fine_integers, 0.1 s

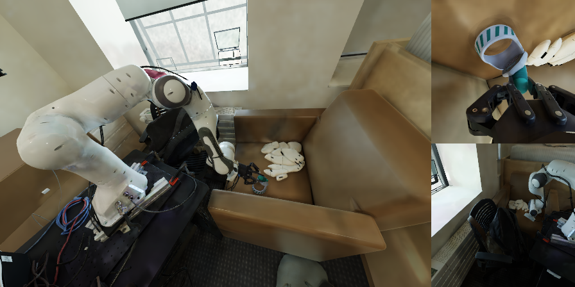R 434 -445 -223, 27 -82 -51, 93 8 36, 32. Camera 15 -549 543, 52 48 -71, 52 -84 -18
43359,-44516,-22302,16004,14264,-4809,3176

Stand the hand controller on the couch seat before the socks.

43826,-44688,-23064,15934,14282,-4726,0
